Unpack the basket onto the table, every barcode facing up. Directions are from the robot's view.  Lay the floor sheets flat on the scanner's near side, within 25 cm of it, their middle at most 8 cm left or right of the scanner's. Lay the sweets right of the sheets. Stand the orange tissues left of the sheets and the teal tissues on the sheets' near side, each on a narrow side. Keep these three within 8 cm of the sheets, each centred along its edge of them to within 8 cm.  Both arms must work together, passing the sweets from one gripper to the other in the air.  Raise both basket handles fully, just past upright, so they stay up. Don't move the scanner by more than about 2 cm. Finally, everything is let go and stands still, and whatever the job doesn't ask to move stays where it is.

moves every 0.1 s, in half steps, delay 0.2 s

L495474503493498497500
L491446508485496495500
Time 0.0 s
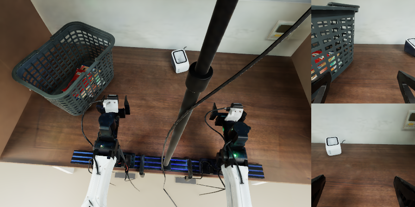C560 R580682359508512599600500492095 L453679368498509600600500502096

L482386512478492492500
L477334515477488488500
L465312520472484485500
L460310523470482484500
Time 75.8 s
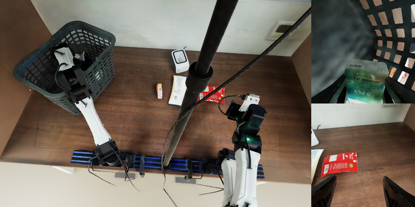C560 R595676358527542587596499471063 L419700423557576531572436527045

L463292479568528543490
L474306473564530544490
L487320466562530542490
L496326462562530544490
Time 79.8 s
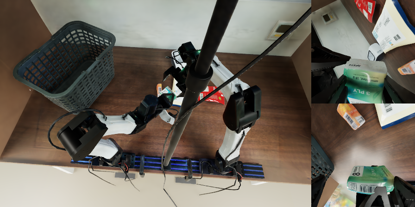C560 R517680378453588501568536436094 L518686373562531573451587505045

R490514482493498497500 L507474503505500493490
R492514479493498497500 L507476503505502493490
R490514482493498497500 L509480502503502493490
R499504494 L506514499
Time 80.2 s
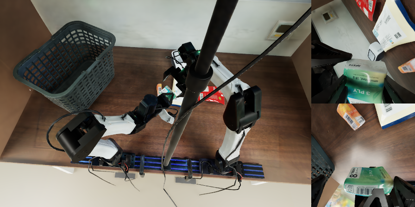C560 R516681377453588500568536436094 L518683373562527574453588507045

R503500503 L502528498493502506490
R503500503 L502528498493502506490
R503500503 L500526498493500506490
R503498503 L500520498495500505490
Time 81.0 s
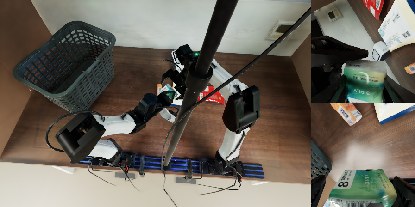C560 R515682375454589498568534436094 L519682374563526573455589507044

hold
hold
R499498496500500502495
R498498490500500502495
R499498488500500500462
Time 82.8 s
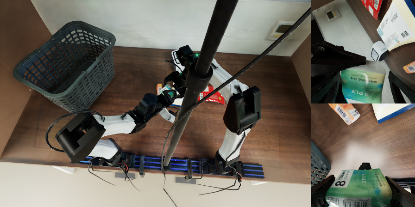C560 R516682374454589498568534435067 L519682374562527574454588507072

L473488469
L465480458
L459476451
L459478451
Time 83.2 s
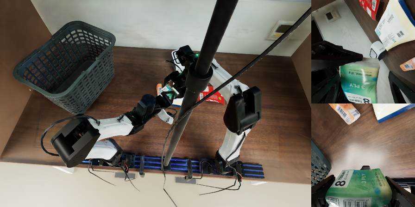C560 R516682374454589498568534435067 L516682371562529573453588506072

R520514498506492491490 L456466485492492481494
R540528494510484479490 L452456516480484465494
R552550485518470461490 L444442543465478448486
R559566481526458450490 L443420551458478435488
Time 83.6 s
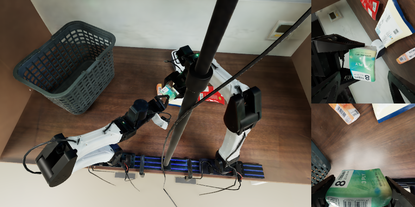C560 R516682374455589497569533436067 L509679365562528574456589503068

R560576475530450440490 L444396555459478423484
R561578477533448436490 L448390552458480417489
R560584485534450438490 L449398548456484417487
R561592489532454438490 L449402550454484418491
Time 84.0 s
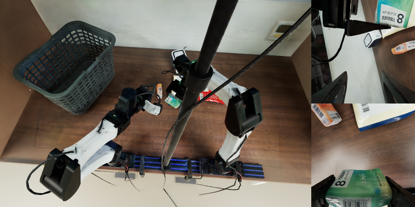C560 R523692368475597498586522454067 L496670375554528579484596477048

R553598497525468452490 L449412550452484418500
R542598503515480466490 L448416552452484418500
R532576507510490478490 L446418552452482418500
R526564505502494481490 L442420555450482421500
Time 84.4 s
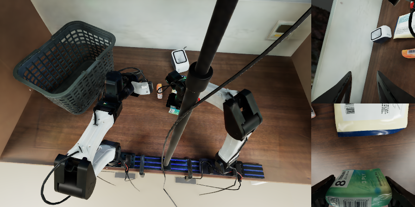C560 R528707365496599509597506476067 L484658386552526581526586456037

R521558502501494484490 L441424558449480423500
R516558501499496486490 L439428560447478425500
R516546499499496486490 L438436562446476430500
R516534499497498486490 L432442567445474434500
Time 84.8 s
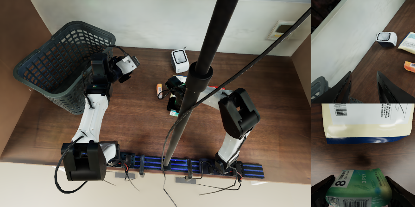C560 R529715366499599513597504478067 L472649396549530581561554443037

R514524499499498488525 L428454575443472445500
R515522501500498490525 L424464577439472456500
R515506501500498490518 L428482576444476475500
R515492501499498488500 L430494574449482490500
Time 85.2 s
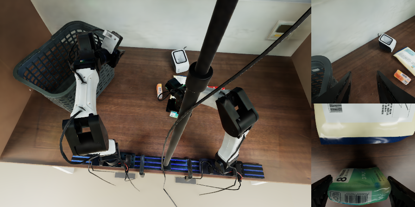C560 R529717365500599512598503478083 L460644408547545576582509444037

R511460502500498490500 L439504562458490507500
R504430509503498495500 L442510555469496517500
R493406524510498500500 L446512546477502525500
R491394526515498503500 L448514544479506527500
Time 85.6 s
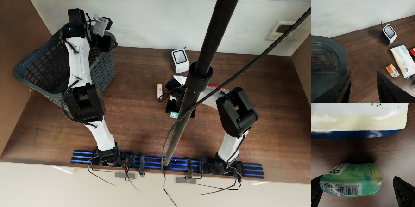C560 R532716363505600507598497478093 L451647419545567559587483454037

R509390525523498501500 L460510533490504522500
R528388519526498499500 L472506524503504516500
R566400515541500491494 L485496505506504509500
R595414515555502488494 L490488500507504505500
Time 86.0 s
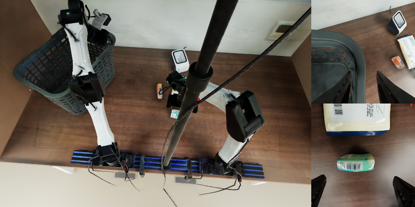C560 R533701363504599510598498479093 L445650424539579548588484455037

R641438501563506480490 L492490500505502503500
R669454497568508473493 L492490500
R685458494571510469490 L492492500
R686458489570510465493 L494498499
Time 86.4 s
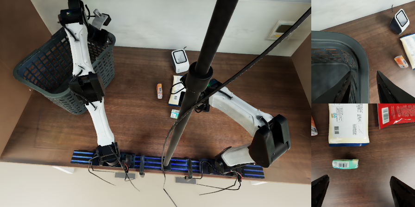C560 R546688362504592539597505478083 L444650425538579548588487454037

R685460485567508461490 L496502499
R677464479561506460493
R644476478547500461493
R603488482534490466500
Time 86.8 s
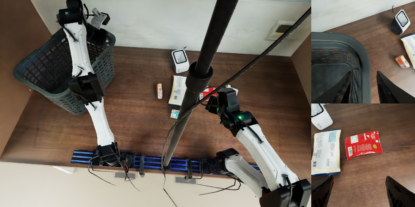C560 R577680361519564575595508468070 L443649425537579549588488453037

R542504493512480479500
R498510502499476488500
R479506508497478495500
R489504504500488498500
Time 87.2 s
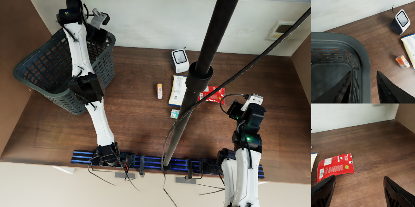C560 R597676357533542585593502463065 L443649425537579550588488453037

R497504503
hold
hold
hold
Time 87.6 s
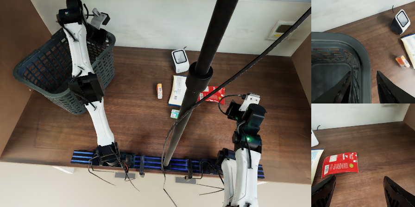C560 R595676358527542587596500470065 L443649425537579550588488453037

hold
L507514496495502503484
L513526493489504506484
L513534493489504506493
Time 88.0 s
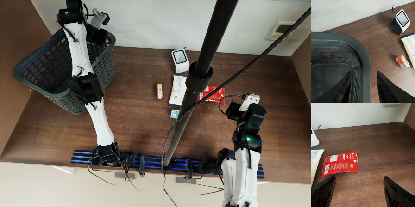C560 R595676358526542587596500471065 L443649425537579549588488454033

L512536498493504506500
L512530499497504505500
L513514495501504506500
L513522493499504504500
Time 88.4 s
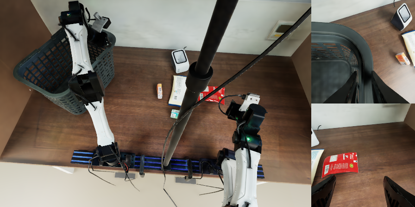C560 R595676358526542587596500471065 L443654424537581545588486454022

L513530493497504505500
L513534493495502503500
L513536493493502504500
L513536493491502504500
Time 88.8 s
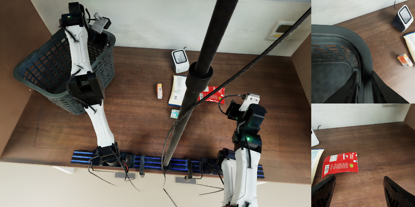C560 R595676358526542587596500471065 L443654424536579549588489454022

L513536493488502502500
L513536493486502503500
L513536493486502503500
L513536495488502502500
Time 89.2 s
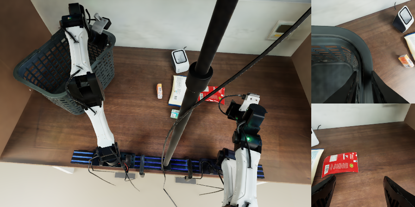C560 R595676358526542587596500471065 L443654424536579550588490453022

L511534496488502502500
L513536493486502503500
L513536493486502503500
L511536496488502502500
L511534496488502502500
L511534496488502502500
L511534496488502502500
L512534498488502502500
L511534496488502502500
L512534498488502502500
L512534498488502502500
L512534498488502502500
L510534498488502502500
L510534498488502502500
L510532498488502502500
L508532498491502504500
L504532499491502504500
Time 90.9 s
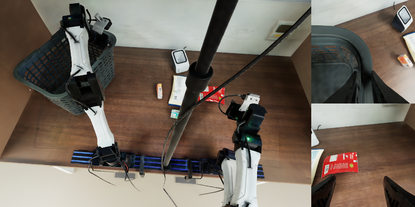C560 R595676358526542587596500471065 L444654424537579549587489453022

L504532499490502502500
L504532499490500502500
L502530500491500504500
L503532497490500502500
L502532500490500502500
L502532498490500502500
L502532500491500504500
L500532498491500504500
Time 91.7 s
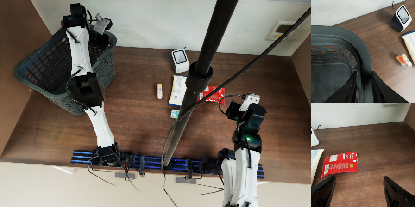C560 R595676358526542587596500471065 L445654424537579549587489452022

L500532498491500504488
L500530500491500504488
L498532500491500504495
L498534500489500504500
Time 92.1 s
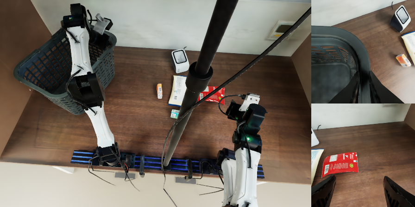C560 R595676358526542587596500471065 L445654423538579549587488452013

L498534500489500504500
L497534503491500504500
L497534503491500504500
L497534503491500504500
L497534503491500504500
L497534503491500504500
L497534503491500504500
L497534503491500504500
L498534502491500504500
L498534502491500504500
L498534500489500504500
L498534500489500504500
L497534503491500504500
L497534503491500504500
L497534503491500504500
L498516502495500503500
L500498500500500500500
L497496503495500503500
L493494506491500504500
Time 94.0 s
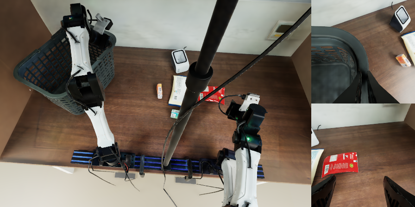C560 R595676358526542587596500471065 L445654423538579549587488452010

L492492512495500505511
L493492514501500506511
L492494512505500505506
L494492509505500505500
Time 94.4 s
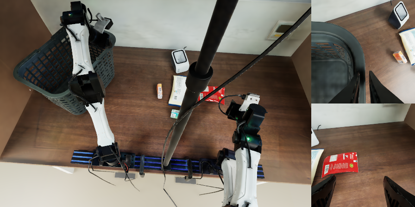C560 R595676358526542587596500471065 L445654422538582543587485453018

L495490507505500503500
L497490507507500503500
L499486506506500501500
L502482502508502500500
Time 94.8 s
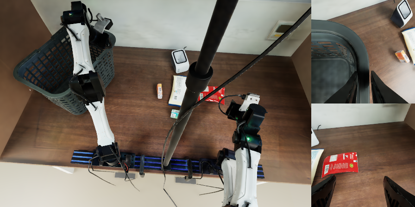C560 R595676358526542587596500471065 L444655423536583542588486454020

L502480502506502501500
L502482500506502501500
L502484500
L502494498
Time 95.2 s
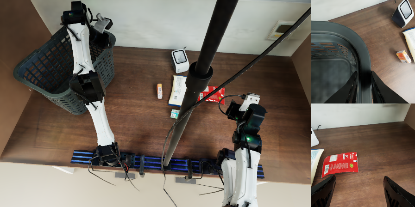C560 R595676358526542587596500471065 L444654424535583544587488453020

L503496497
L503496497
L503496495
L503492495
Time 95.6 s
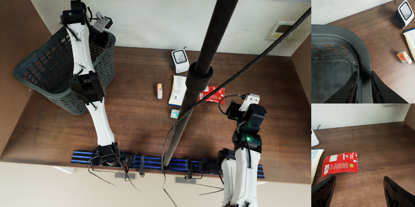C560 R595676358526542587596500471065 L444654424535582544587488453021

L503492495
L501492496
L501494496
L502496500
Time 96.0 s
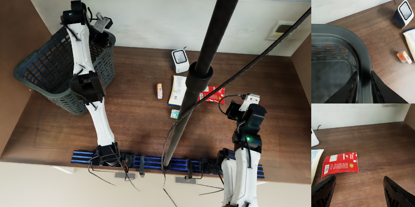C560 R595676358526542587596500471065 L444654424535582544587488453021

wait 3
L500502502
L502504502498500498500
L502508500
L502510502
L500514500496500499500
L502516498494500499500
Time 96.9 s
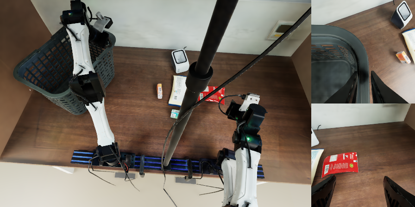C560 R595676358526542587596500471065 L444653424536582545587488452021

L502516498494500499500
L502518498493500497500
L502520498491500498500
L502524498491500498500
L500524500491500498500
L500524500491500498500
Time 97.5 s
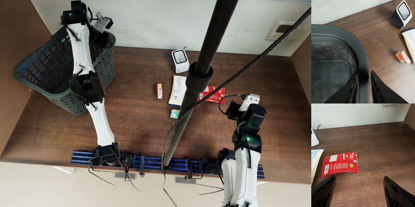C560 R595676358526542587596500471065 L445654424536582544587487452021

L500522500494498499500
L500522502494498499500
L500520500494500499500
L500510500
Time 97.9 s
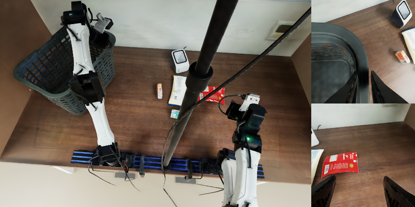C560 R595676358526542587596500471065 L445655423536583543587486452021

L500510500
L500510500
L500510500
L500510500
L500508500
L498508500
L500508500
L498508502
L498508502
L498508502
L498506502
L498506502
L498506502
L498508500
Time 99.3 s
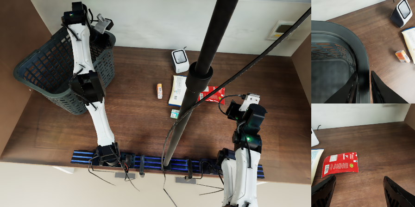C560 R595676358526542587596500471065 L445656423537583542587486452021

L500508500
L500508500498498500489
L500508500498498498489
L502506498498500498493
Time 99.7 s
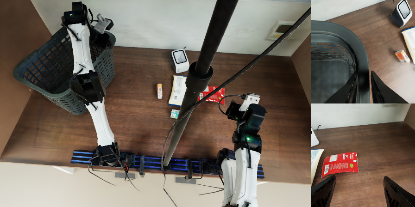C560 R595676358526542587596500471065 L445656424536583542587486453019

L502506498498500498494
L502506498498500498494
L502506498
L502506498
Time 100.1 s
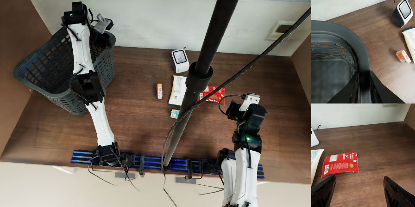C560 R595676358526542587596500471065 L445656424536583542587486453017

L502506498
L502506498
L500506498
L502506498
L502506498
L502506498
L502506498
L502506498
L502506498
L502506498
L502506498
L501498506503500497490
L501488514511500496490
L503484514515502495504
L503482514519504494500
L502476510521506493490
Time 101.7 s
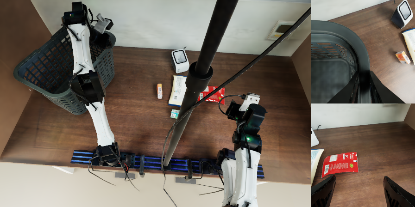C560 R595676358526542587596500471065 L445656424536582544588486454017

L501472506523506493490
L501466504527508492504
L500462502529508492500
L500456500531508491490
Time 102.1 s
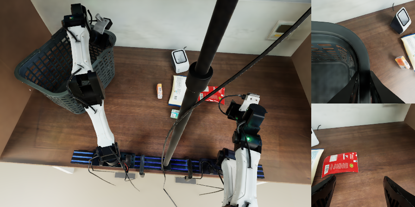C560 R595676358526542587596500471065 L445656425539578549588484455017

L500452498533508493490
L499448494535510493504
L498446490535510493500
L498448488533510493490
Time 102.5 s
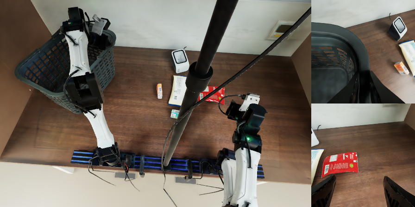C560 R595676358526542587596500471065 L445654426543571556587483454016

L499448486533510493490
L499450484532508495504
L498450482530508496500
L496454480528508496500
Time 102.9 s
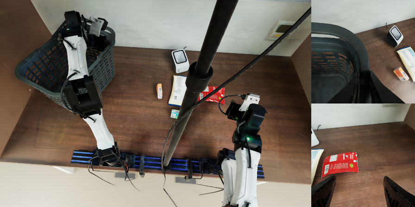C560 R595676358526542587596500471065 L445652425547562563586483452016

L495456478526508497490
L495460477524506499490
L495462477522504499504
L493466477516504501500
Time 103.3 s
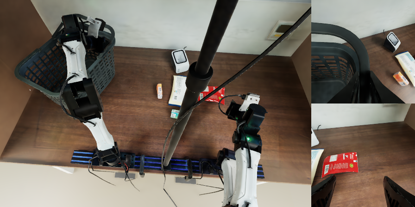C560 R595676358526542587596500471065 L445650425551554567585483450017

L491470477513502503490
L488470480513502505490
L488470482513500505504
L486470484513500505500
